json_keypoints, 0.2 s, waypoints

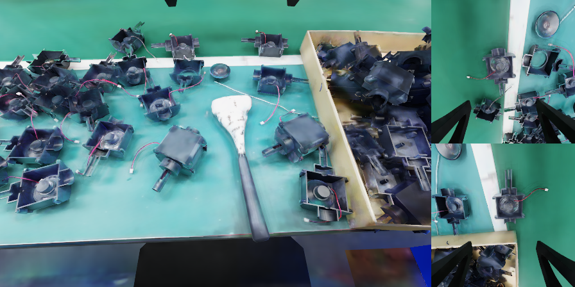R 673 -125 145, 0 1 -100, 99 -13 0, 79. L 671 111 144, 0 -1 -100, -100 -9 0, 80. Base. Camera 219 27 316, 51 -1 -86, 0 -100 0
{"right": {"points": [673.4, -125.5, 264.5, 623.7, -118.3, 144.7, 722.3, -131.2, 144.3]}, "left": {"points": [670.7, 112.1, 264.5, 620.8, 106.8, 144.6, 720.2, 116.1, 144.4]}, "base": [0.0, 0.0, 0.000]}

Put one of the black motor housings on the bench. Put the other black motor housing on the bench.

{"right": {"points": [673.1, -125.8, 264.5, 623.6, -118.7, 144.7, 721.9, -131.5, 144.3]}, "left": {"points": [671.3, 113.3, 263.8, 620.5, 107.2, 144.3, 719.9, 116.1, 143.3]}, "base": [6.9, 4.4, 0.000]}
